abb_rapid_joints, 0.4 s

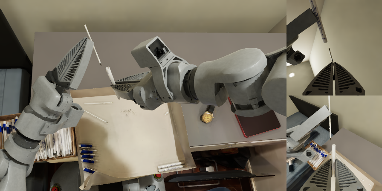R joints 38 -44 -119 -96 122 -47 -2, 610 -30 322, 36 48 -80, 66 -73 -14, 8. L joints 28 49 94 -91 69 51 33, 672 38 420, 64 -59 50, 77 47 -43, 2. Camera 372 27 881, 34 -19 -92, -14 -98 15
T_ROB_R: MoveAbsJ [38.0,-44.0,-119.0,-95.6,121.6,-46.7,-1.8], vmax, fine, tool0;
T_ROB_R: g_MoveTo 8.2;
T_ROB_L: MoveAbsJ [28.3,49.5,93.7,-91.3,69.3,51.2,32.8], vmax, fine, tool0;
T_ROB_L: g_MoveTo 1.8;

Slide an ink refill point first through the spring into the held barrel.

T_ROB_R: g_MoveTo 4.7;
T_ROB_L: MoveAbsJ [30.6,45.6,90.9,-86.4,71.2,52.6,35.1], vmax, fine, tool0;
T_ROB_L: g_MoveTo 0.0;
